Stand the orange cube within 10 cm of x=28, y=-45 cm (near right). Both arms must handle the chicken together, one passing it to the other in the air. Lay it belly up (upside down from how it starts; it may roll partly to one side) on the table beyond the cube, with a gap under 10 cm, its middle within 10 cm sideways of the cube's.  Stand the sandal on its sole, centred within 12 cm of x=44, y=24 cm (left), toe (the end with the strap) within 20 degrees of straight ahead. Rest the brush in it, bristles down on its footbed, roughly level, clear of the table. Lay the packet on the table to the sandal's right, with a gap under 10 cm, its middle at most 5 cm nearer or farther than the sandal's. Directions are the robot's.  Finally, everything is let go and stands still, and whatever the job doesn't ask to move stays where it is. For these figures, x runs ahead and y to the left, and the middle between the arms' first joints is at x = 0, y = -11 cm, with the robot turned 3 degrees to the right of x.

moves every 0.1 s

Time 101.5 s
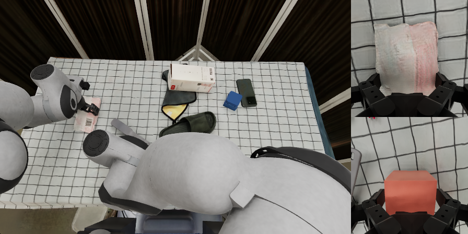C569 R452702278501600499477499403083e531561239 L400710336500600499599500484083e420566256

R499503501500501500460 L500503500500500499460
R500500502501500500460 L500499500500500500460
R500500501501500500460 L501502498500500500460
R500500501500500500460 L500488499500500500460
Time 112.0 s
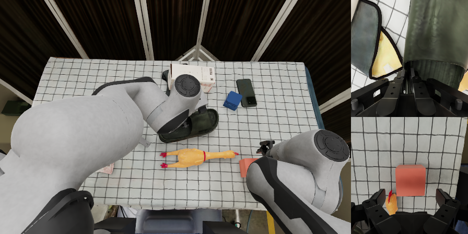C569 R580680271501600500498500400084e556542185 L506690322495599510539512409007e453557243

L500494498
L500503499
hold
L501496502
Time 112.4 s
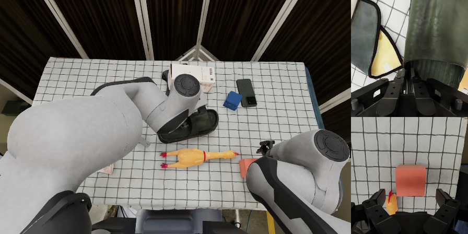C569 R580680271501600500498500400084e556542185 L506691322495599510539511409007e452557242

L501497501
L501498500
hold
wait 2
L482498495500495500493
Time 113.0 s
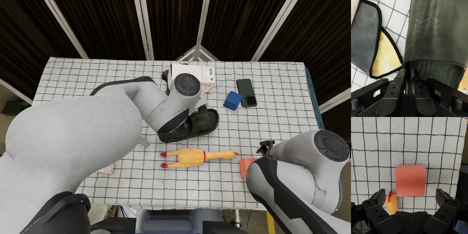C569 R580680271501600500498500400084e556542185 L506690322495599510541511409006e451556241

L465497490500490500493
L443495483500486500493
L437494481501483500493
L434494479501482500493
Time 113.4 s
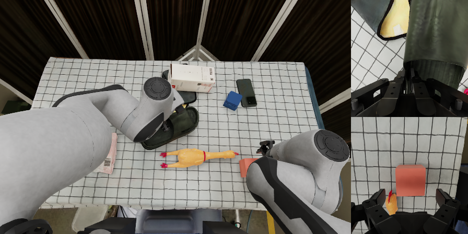C569 R580680271501600500498500400084e556542185 L482688316492599508560511421006e445550233

L435494480501482500493
L435495480500482499493
L435495480501482500493
L435496481501483500493
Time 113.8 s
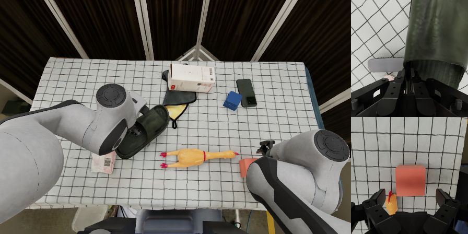C569 R580680271501600500498500400084e556542185 L453686308491599506580511441006e437545222

L436497480501483500493
L435501481501482500493
L435503481501483500494
L435506481500483500494
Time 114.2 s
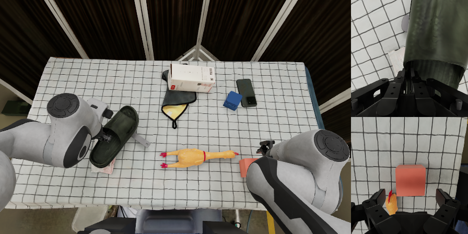C569 R580680271501600500498500400084e556542185 L424686299490599503593511465006e431543216

L435508482501482500494
L435511483501483501494
L437514482501483501494
L437516483500483500494
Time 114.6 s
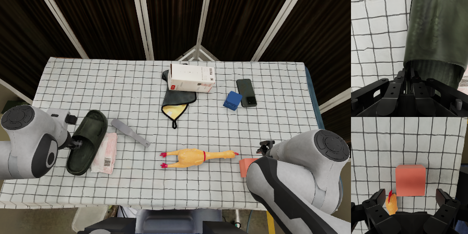C569 R580680271501600500498500400084e556542185 L396691291489599500599511492006e425544218

L436516484500484500494
L454520490500489500494
L473525496500493501494
L494523501
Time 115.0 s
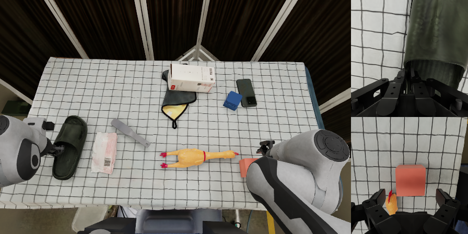C569 R580680271501600500498500400084e556542185 L379700287489599498599511507006e420547227

L498518502
L500508502
L501505501
L501504501500501500520
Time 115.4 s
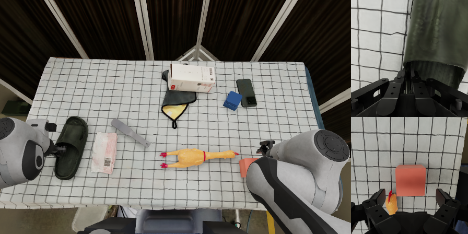C569 R580680271501600500498500400084e556542185 L379703287489599498599511507007e419549231

L500503501500501500520
L500503500500500500519
L499501501501500500510
hold
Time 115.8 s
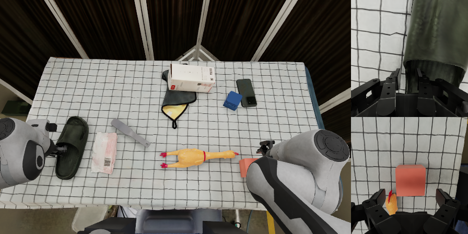C569 R580680271501600500498500400084e556542185 L379703287489599499599511507026e419549231

hold
hold
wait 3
L504484500
L507469500
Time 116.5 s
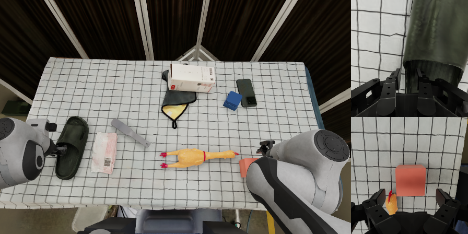C569 R580680271501600500498500400084e556542184 L380700288489599499599511507026e420548229

L532465499499509499540
L552476497499517499540
L568490497499519499540
L565492497499519499540
